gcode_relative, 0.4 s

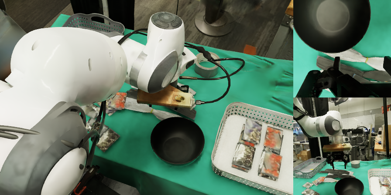R 456 27 152, 0 -4 -100, -45 89 -4, 71. Camera 10 -227 961, 45 32 -83, 58 -82 0

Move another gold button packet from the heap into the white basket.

G91 G1 X-24.7 Y105.3 Z-18.5 A-0.4 B1.4 C25.7 S70.5
